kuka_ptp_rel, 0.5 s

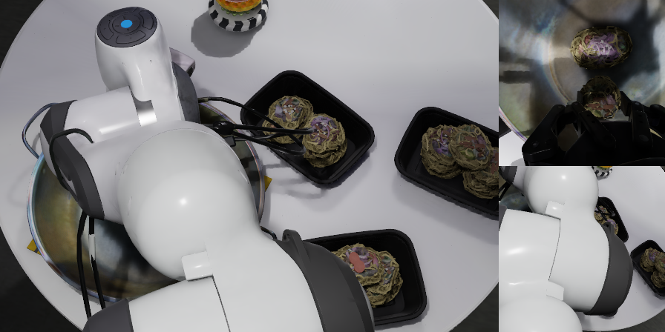R joints -17 49 2 -86 -2 134 2, 686 -192 51, -1 -1 -100, 26 97 -1, 59. Camera 141 -13 1105, 40 -25 -88, -53 -85 0

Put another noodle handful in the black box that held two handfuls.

PTP_REL {A1 -3.20, A2 -5.29, A3 -0.81, A4 2.98, A5 1.55, A6 -7.97, A7 -0.02}
GRIP(19.7)
